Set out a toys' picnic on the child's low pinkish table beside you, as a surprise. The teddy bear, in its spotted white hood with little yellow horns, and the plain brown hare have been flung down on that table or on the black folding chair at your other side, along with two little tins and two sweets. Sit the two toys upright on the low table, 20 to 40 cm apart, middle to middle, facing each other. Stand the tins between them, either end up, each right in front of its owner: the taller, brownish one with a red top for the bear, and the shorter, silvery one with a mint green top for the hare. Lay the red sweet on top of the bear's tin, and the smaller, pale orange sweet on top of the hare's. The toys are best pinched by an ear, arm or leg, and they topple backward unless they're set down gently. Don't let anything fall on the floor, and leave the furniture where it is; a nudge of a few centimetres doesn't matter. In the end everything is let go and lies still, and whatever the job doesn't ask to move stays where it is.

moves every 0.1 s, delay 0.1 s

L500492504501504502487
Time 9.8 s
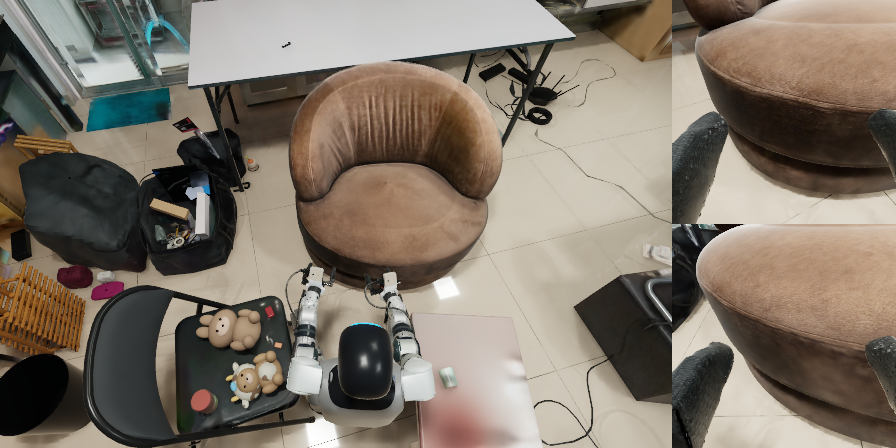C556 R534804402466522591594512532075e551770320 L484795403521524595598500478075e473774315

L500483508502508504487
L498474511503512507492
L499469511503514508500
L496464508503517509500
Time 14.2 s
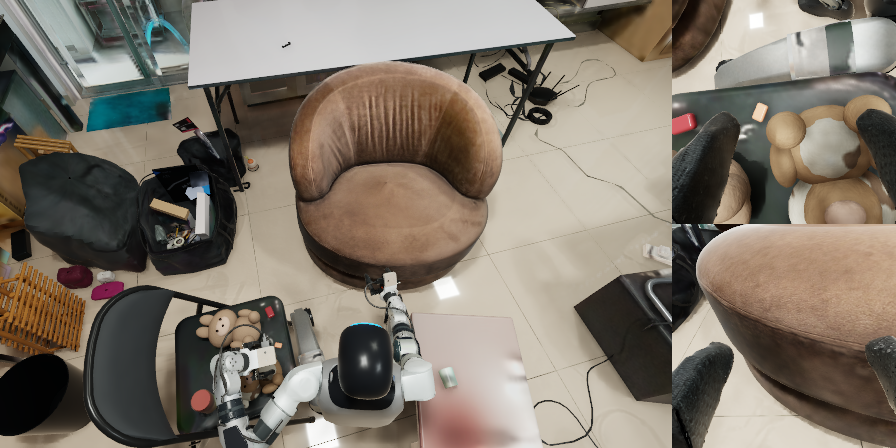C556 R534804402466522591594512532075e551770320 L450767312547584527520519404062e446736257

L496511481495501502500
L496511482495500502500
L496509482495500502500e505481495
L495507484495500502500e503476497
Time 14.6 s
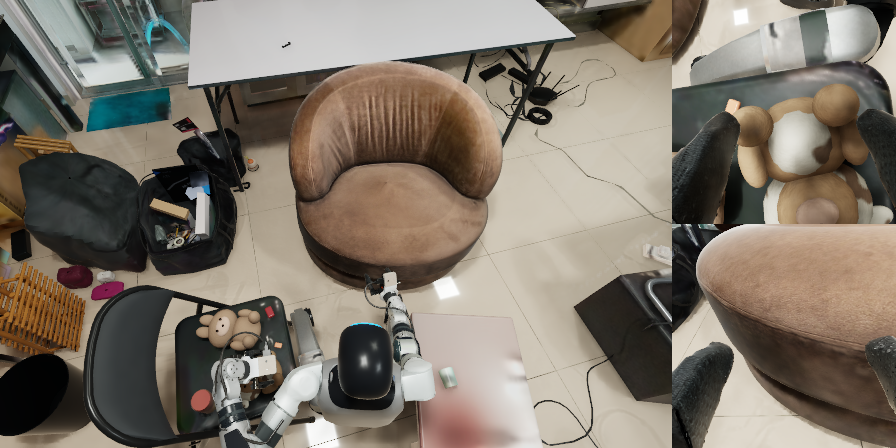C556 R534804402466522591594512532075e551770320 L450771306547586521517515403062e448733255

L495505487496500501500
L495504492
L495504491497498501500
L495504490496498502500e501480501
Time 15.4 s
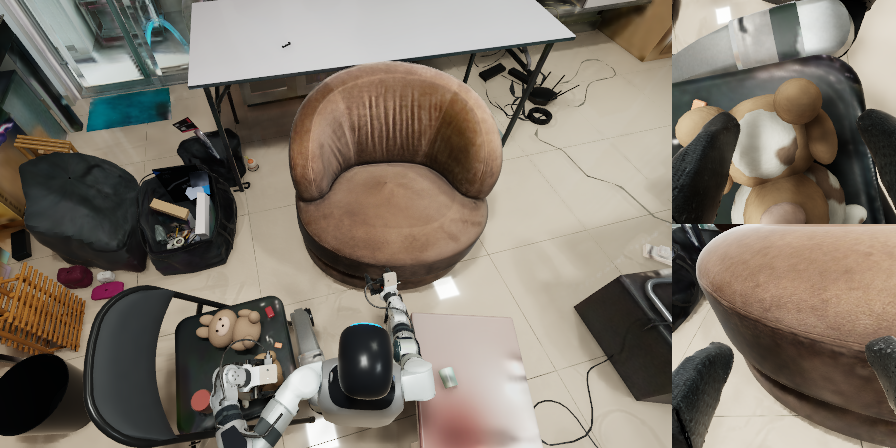C556 R534804402466522591594512532075e551770320 L451775301547587515513510401062e449724254

L493499497498497501500e500491502
L494499497498497501500
L494499498499497502500
L495499498499498501500
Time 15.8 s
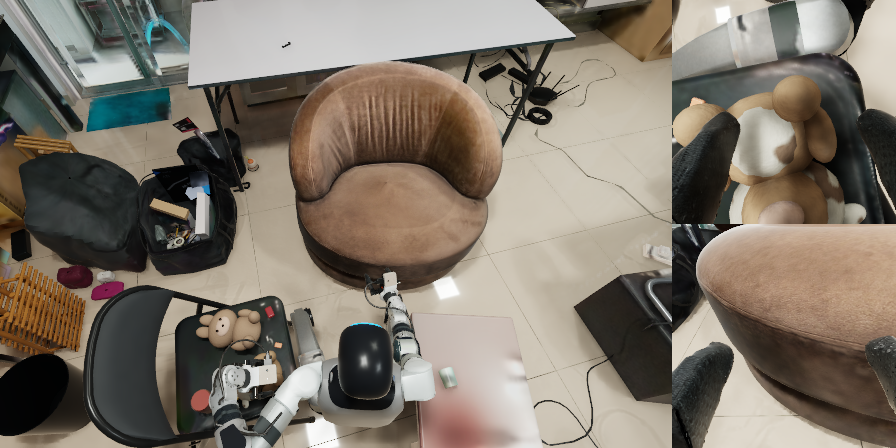C556 R534804402466522591594512532075e551770320 L450775300547587515513510401062e449723255

L496499499
L498499500
hold
hold
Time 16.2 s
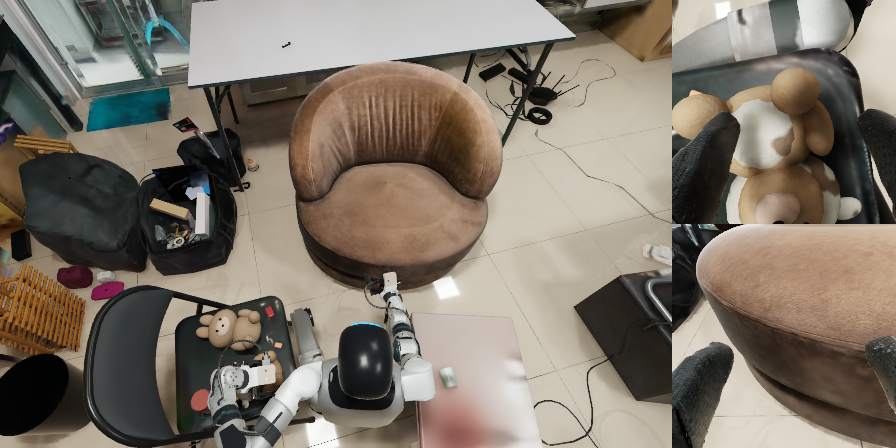C556 R534804402466522591594512532075e551770320 L449775300546587515515509402062e449723255

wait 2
L505507502
L509513503499499500500
L509515501
L508514500e497497503
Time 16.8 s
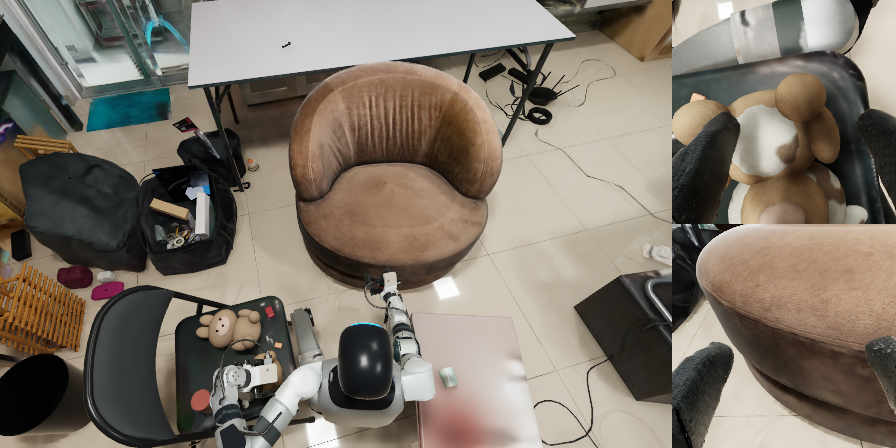C556 R534804402466522591594512532075e551770320 L451777301546587516516510402062e448723255

L507513500e497497503
L507513500
L506511500
L505509500
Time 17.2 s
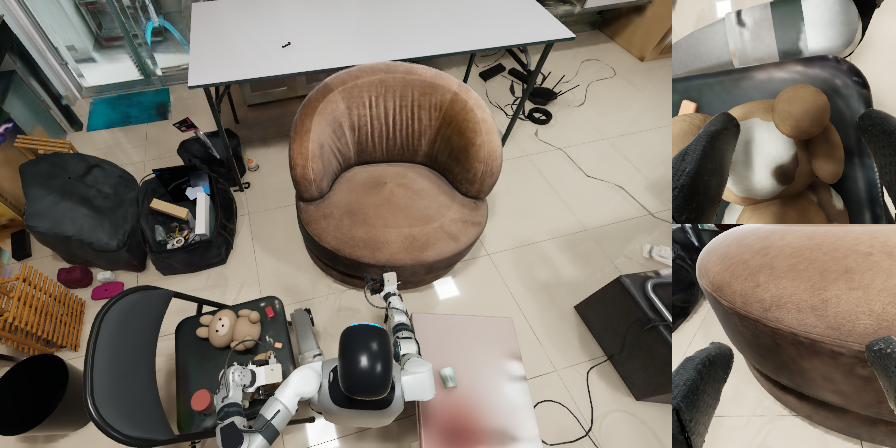C556 R534804402466522591594512532075e551770320 L453781301546588516516509402062e448723256

L505508499
L505509500
L505509500
L504507499
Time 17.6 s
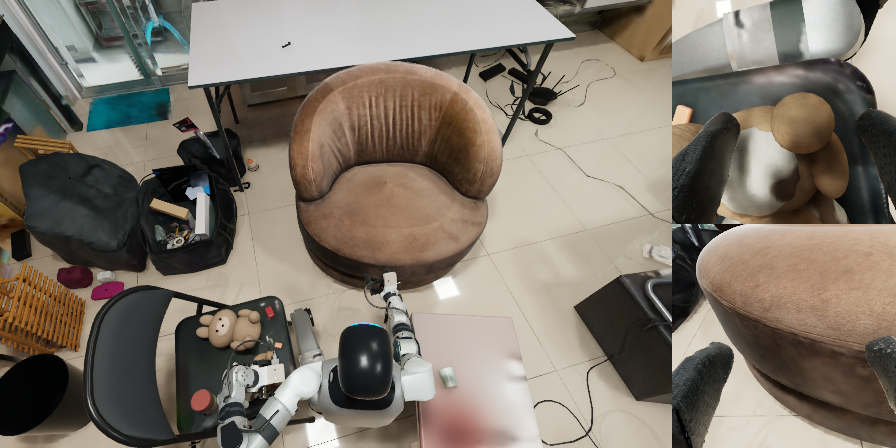C556 R534804402466522591594512532075e551770320 L454783302546588516516509402062e447724256

L503504498498501501460
L502502499499501501460
L501502499499501500460
L500502499499500500468
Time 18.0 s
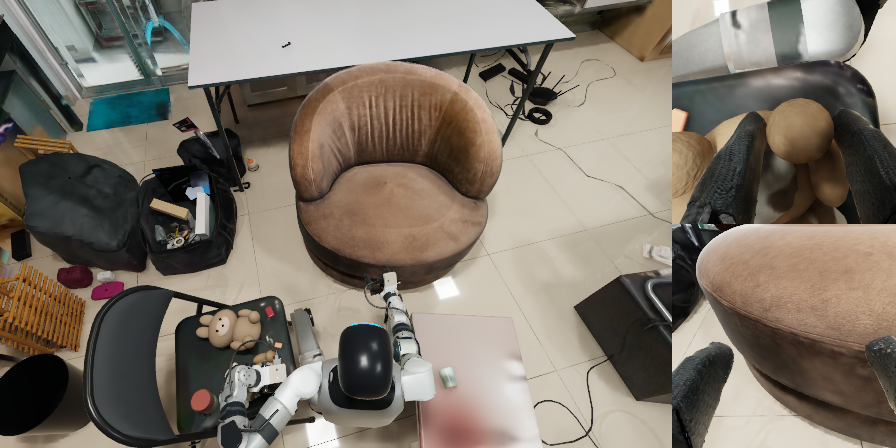C556 R534804402466522591594512532075e551770320 L455784302545588515516508402031e447724256

L500502499499500500472
L501501499499500500473
L501501499500500500474
L501501499500500500474
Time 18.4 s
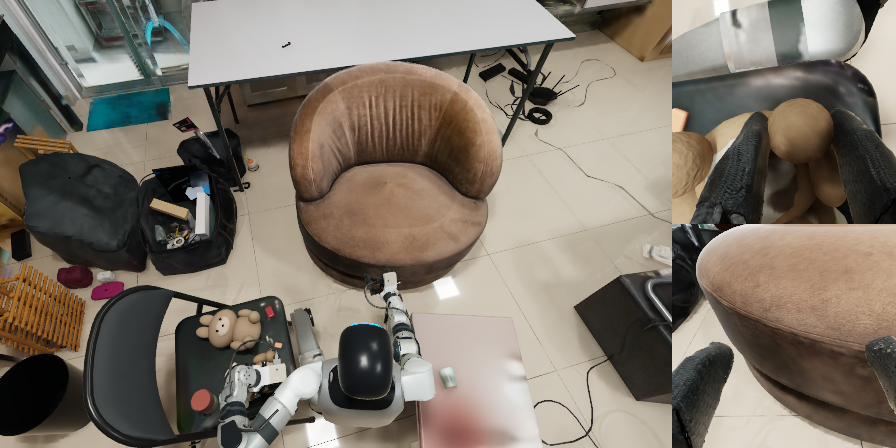C556 R534804402466522591594512532075e551770320 L455784302545588515516508402028e447724256

hold
hold
hold
hold
R503497498502498497465 L500491500
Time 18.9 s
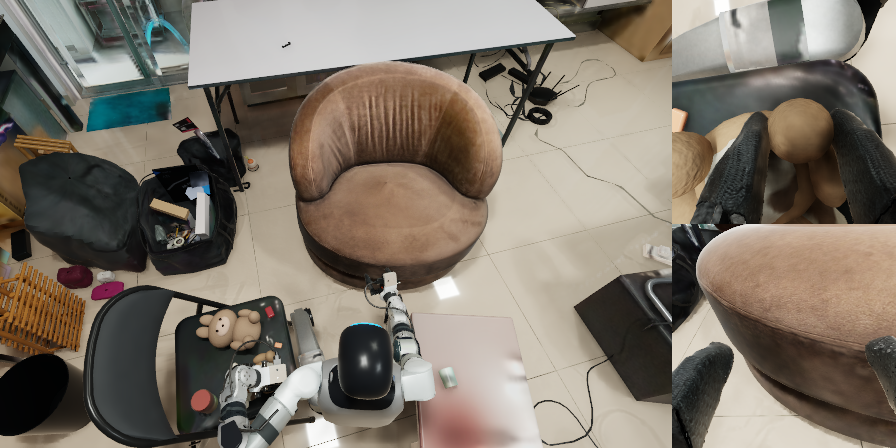C556 R534804402466522591594512532075e551770320 L455784302545588515516508402027e447724256

R507495495505497494465 L500482500
R509491491507494491478 L504475505502497496490
R508489489509493490495 L507474513505494493490
R505486485510491489500 L512476516506491489490
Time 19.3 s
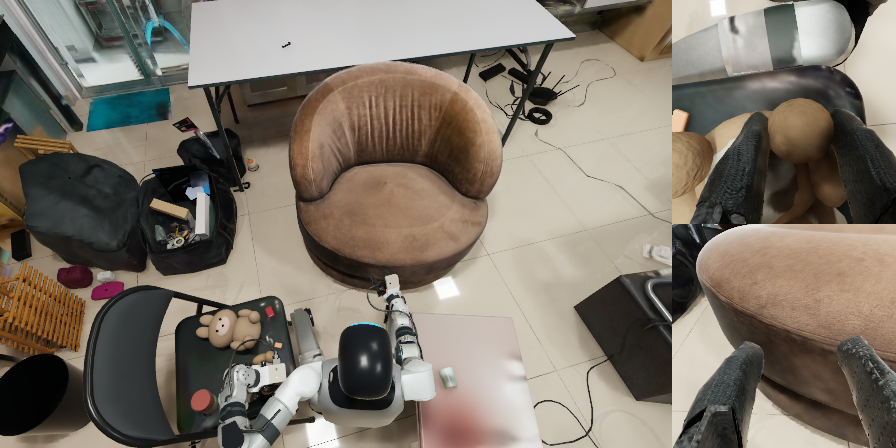C556 R536803399465520591594505535041e553772316 L456779301547587514518506402027e448721255

R501485482511490488500 L514479518507489487490
R497480475514489488500 L516479518507488484490
R493479471515488489500 L516479519507487483490
R489475468516489491500 L515479518506488482490
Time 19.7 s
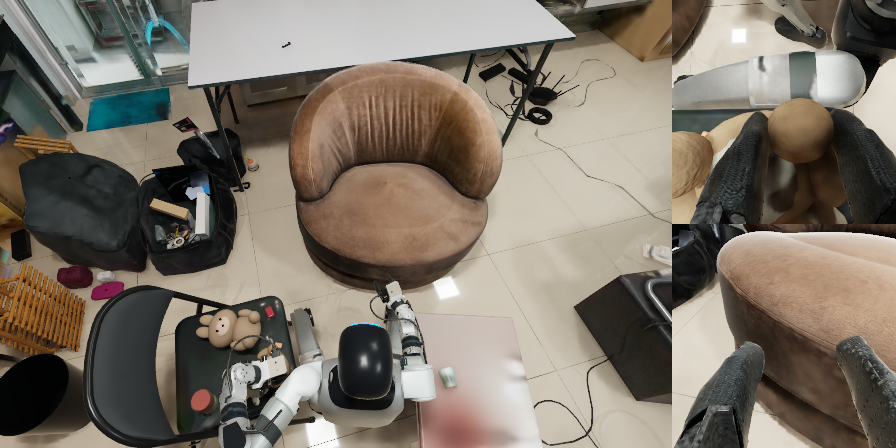C556 R537800391456515589588488545040e557775308 L461773306558578525530508405027e449720255

R486472468516490494500 L514479517506488482490
R489478476512493496500 L510484512504491486490
R490479477512494497500 L511484513505492485490
R491480474511494496500 L511483514506491483490
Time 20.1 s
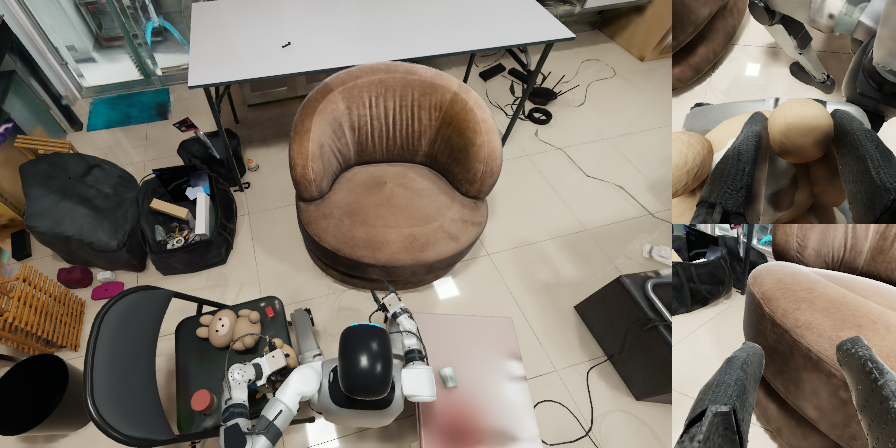C556 R533792381448505585582474551040e559778298 L466767310568565535542505409027e450720254

R491480471511493496500 L513480518507490480490
R491480474510493496500 L513480520507489480490
R492483478509494497500 L512481521507489480490
R494486479507495497500 L512482521508490479490
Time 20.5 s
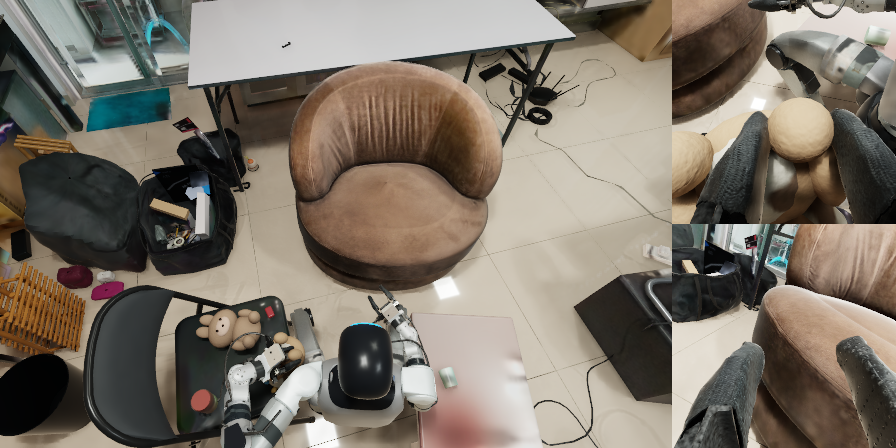C556 R529786373442498581576465554040e560778291 L470762315575547546552501415027e449722254

R496489482506496498500 L511483522507490479490
R496491484505497498500 L511484523507490479490
R497493488504498498500 L511485523505490479490
R498494489503498498500 L511486524505491478490
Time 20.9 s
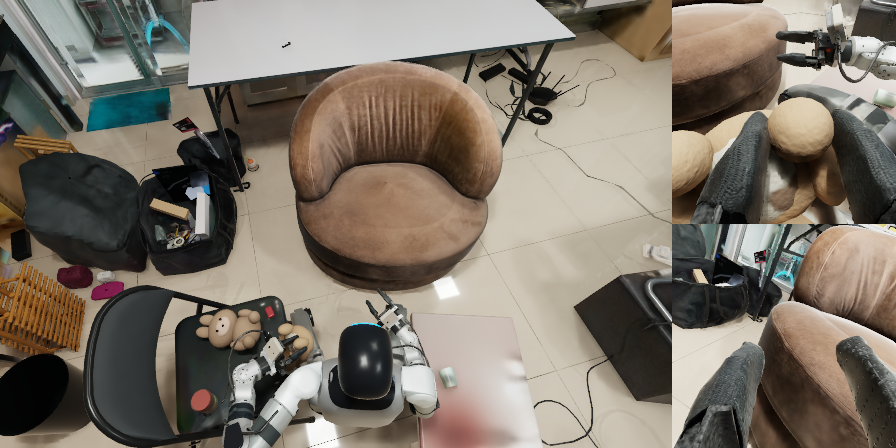C556 R527782367438494578573459555040e561778287 L474757322578525558561494421027e448727255

R499496491 L512488525504492478490
R500497492501499499500 L513490526503492477490
R500499493 L516492527501492477490
R501499494501499499500 L519493528500493477490
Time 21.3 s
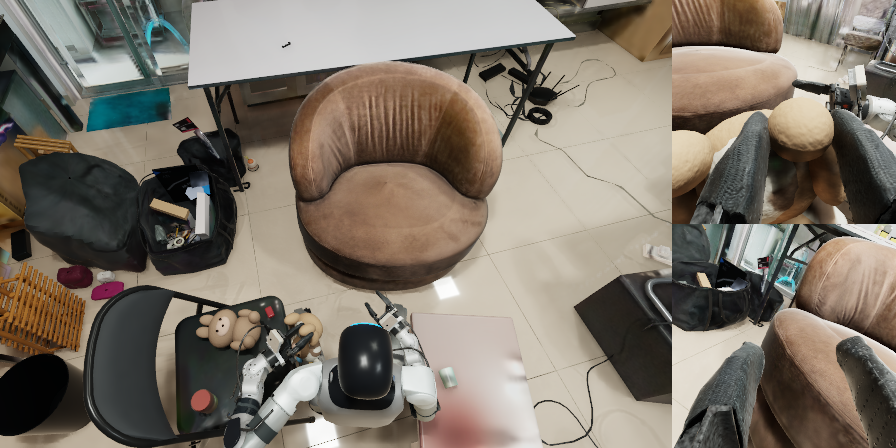C556 R526780365436492577571457555040e561778285 L479754331575502566565481427027e445736258

R501501495 L518494529499493477490
R501501496 L516494530499493477490
R501502496 L511495531500493477490
R502502497 L507495531501492478490
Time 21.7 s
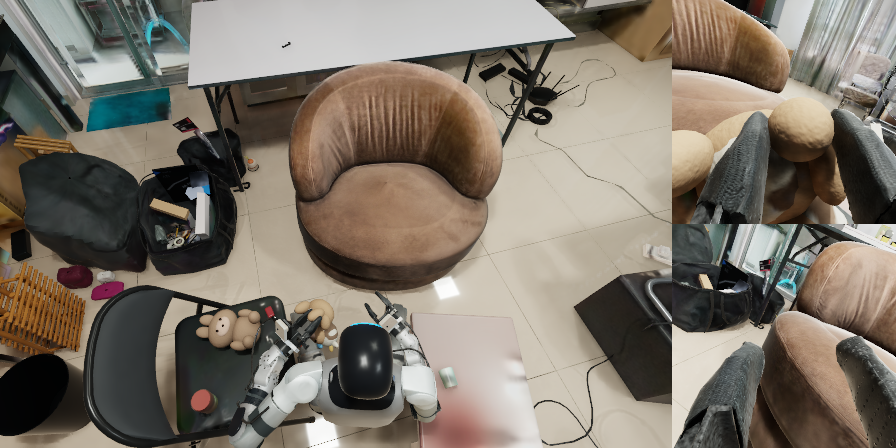C556 R525780364435492576571456555040e561777284 L484751342567483572564465432027e444749265

R502501497 L503498532500492479490
R502501498 L502498533501492479490
R502502498 L502497534502493479490
R502502499 L503497534503493479490
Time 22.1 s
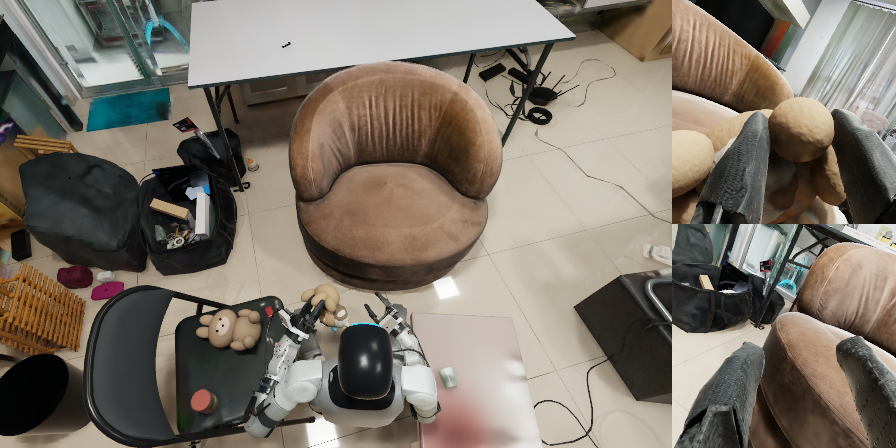C556 R525779363435492576571456555040e561777284 L486750354552466578560449438027e449763274

R502502499 L505496533503494480490
L506496530504495483490
L506496523503496487490
L507496518503497490490
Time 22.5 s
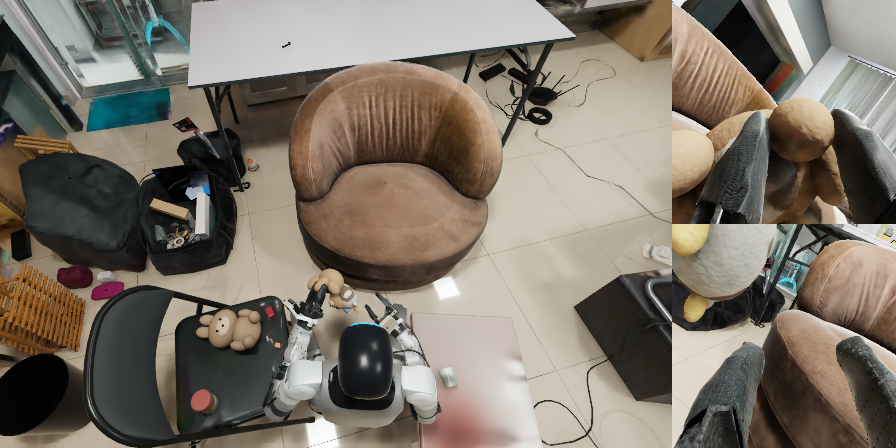C556 R526780363436492576571456555040e561777283 L487750366536454581551437442027e458773284

L509494514504499492490
L510492511504499494490
L509492508504500495490
L508491507504500496490
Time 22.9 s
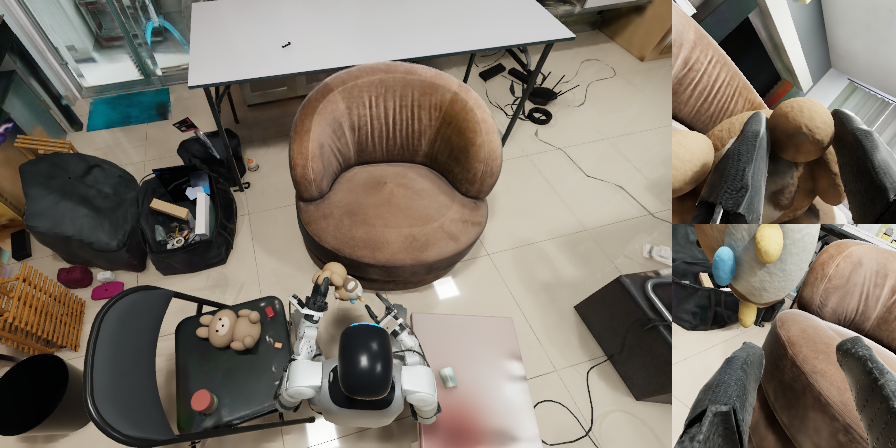C556 R526780363436492576571456555040e561777283 L489751371529451582546432443027e464777289

L507490507504500496490
L508490506505500496490
L508490506505500497490
L508490504504500498490
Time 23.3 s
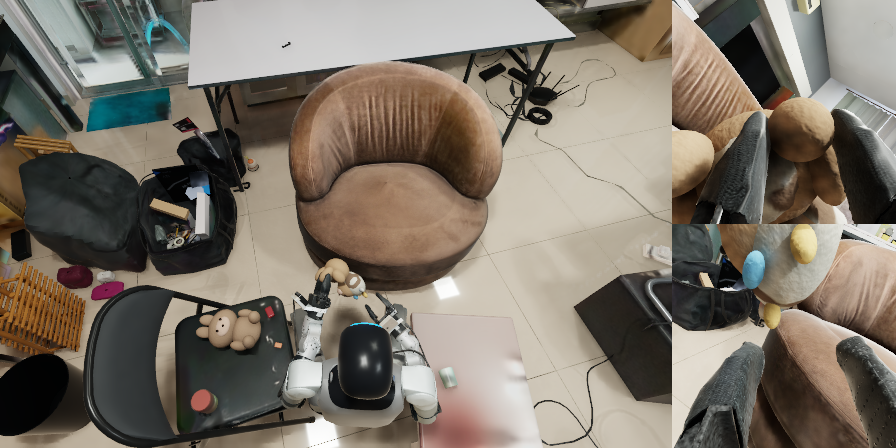C556 R526780363436492576571456555040e561777283 L491751374525449582543430443027e467778292

L506490501504501499490
L505489499504501499490
L504489499504501500490
L505488499504501500490
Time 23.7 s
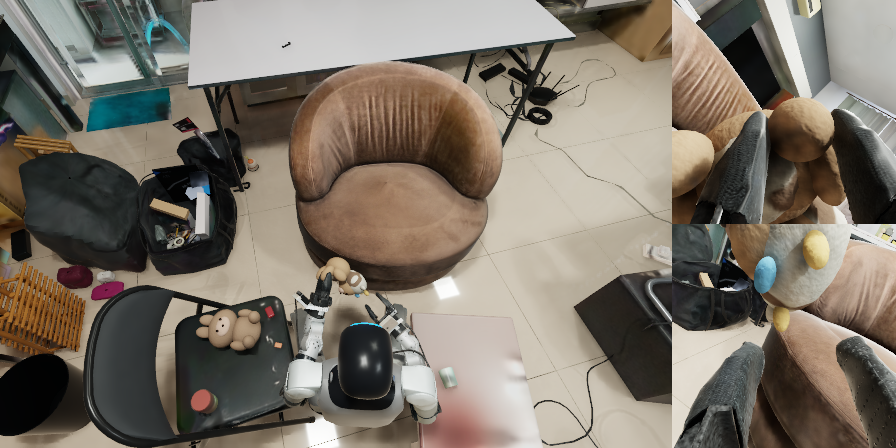C556 R526780363436492576571456555040e561777283 L491751375524449582543429444027e468778293

L505489499504502500490
L504491498503501500490
L502494498
L501496499
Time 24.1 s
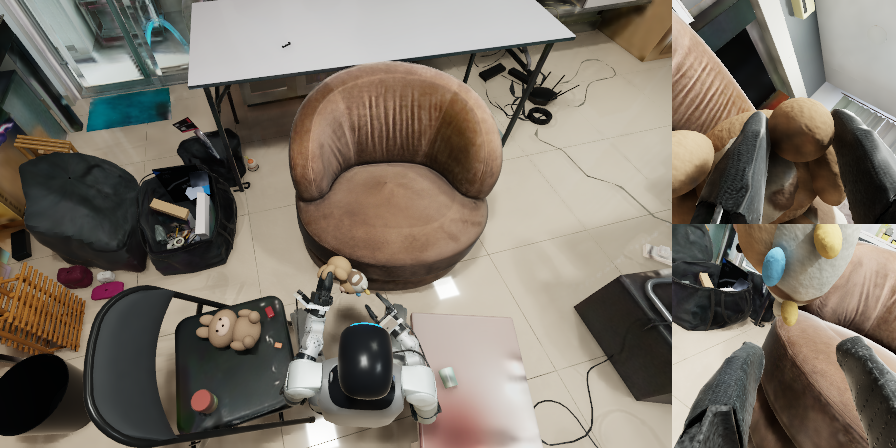C556 R526780363436492576571456555040e561777283 L492749375525446581542431441027e468778294

hold
hold
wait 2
R491498507500499499500
R485497513499498499500
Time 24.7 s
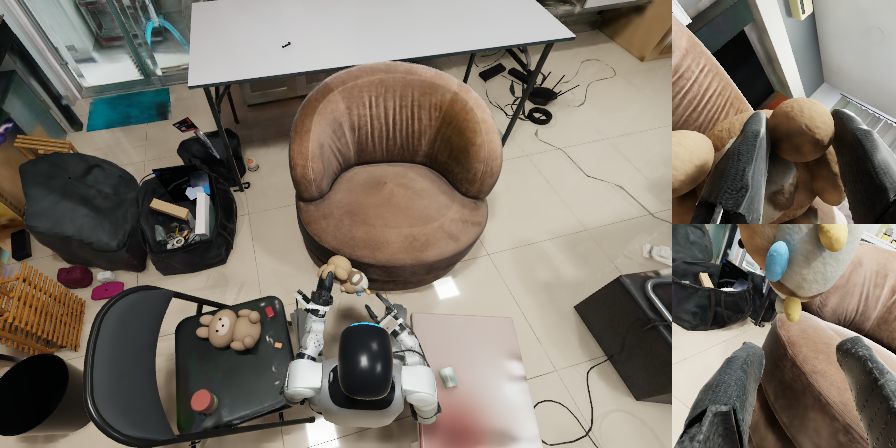C556 R526780363436492576570456555040e561777284 L492748374525446580542431441027e468778294

R484498514
R486500512
R487501511
R488500511499499501500
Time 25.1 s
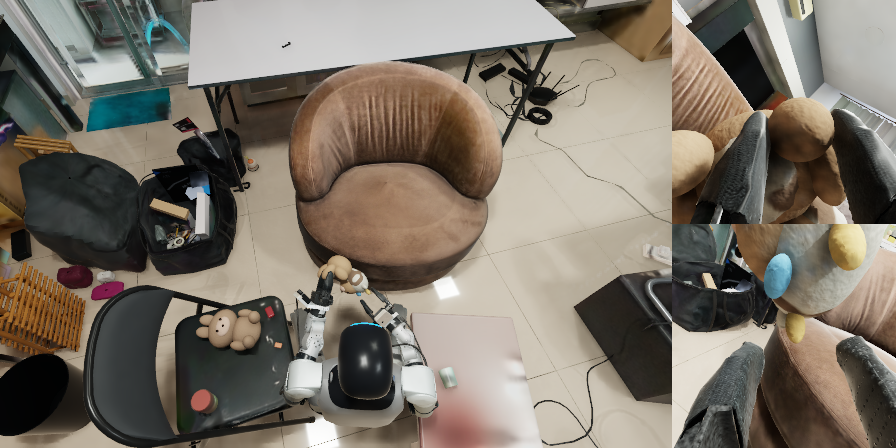C556 R521779368434493575569455557040e560778288 L492748374525446580542431441027e468778294

R489500509
R492501507
R492500506
R492500507
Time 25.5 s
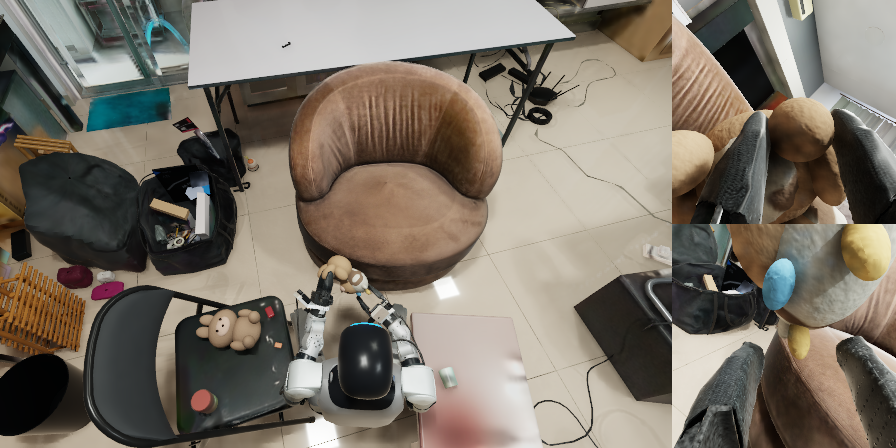C556 R519779370434493574569456557040e558778291 L492748374525446580542431441027e468778294

R491499507
R492500507
R494500504499499500460
R496500503499499500460
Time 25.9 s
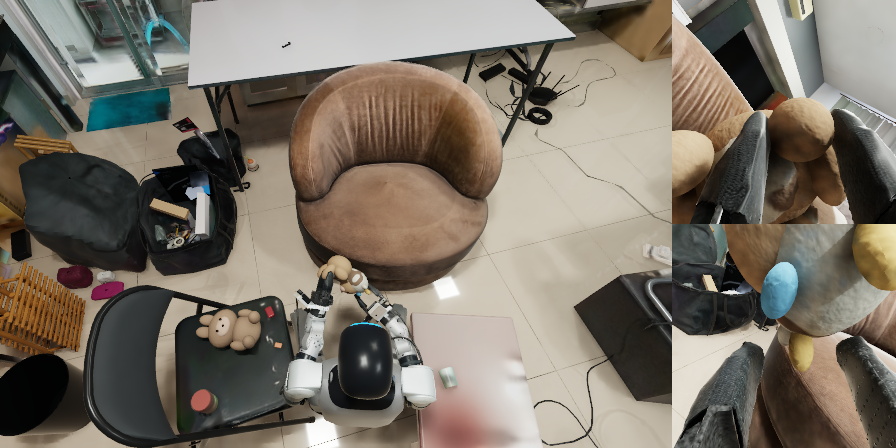C556 R517779372434494574569456557033e557779293 L492748374525446580542431441027e468778294

R497499501499500500474
R497498501500500500489
R497498501500500500490
R497498501500500501490
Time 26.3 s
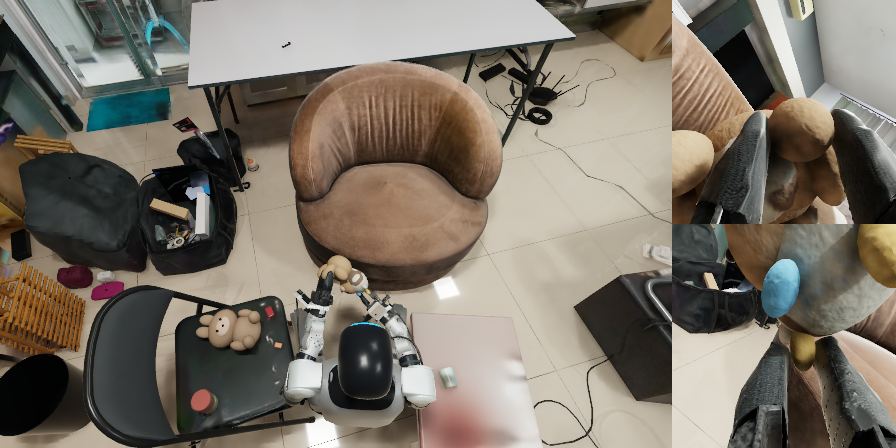C556 R517779372434495575569456558011e557779293 L492748375524446581542431441027e468778294

R497498501
R498498501
R499498501
hold
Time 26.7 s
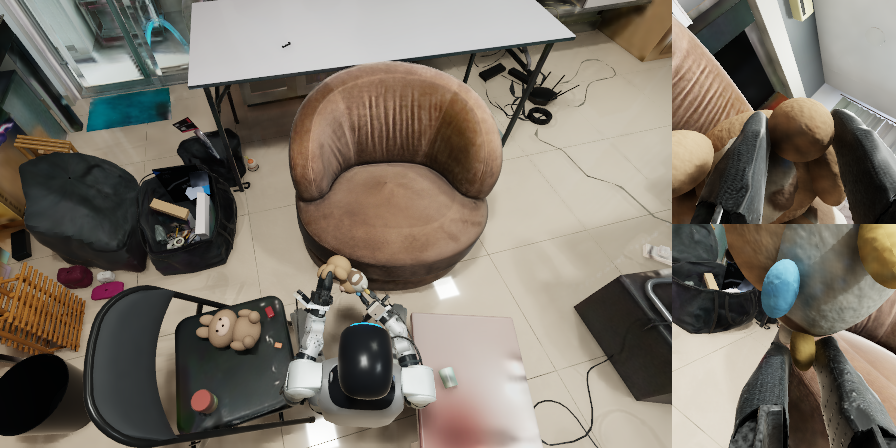C556 R516779373434495575569456558010e557779293 L492748375524446581543431441027e468778294

hold
L501501500500501500535
L501501500500501500535
L500501500500500500529
L498502501499499499509
L498502501
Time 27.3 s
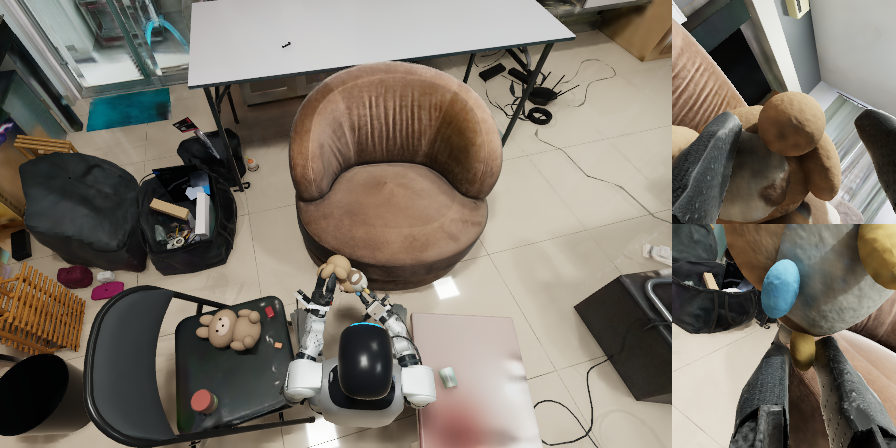C556 R516779373434495575569457558010e557779293 L493747374526445580542432440061e468778294

L498502501
L498501501
L498504496
L497507491
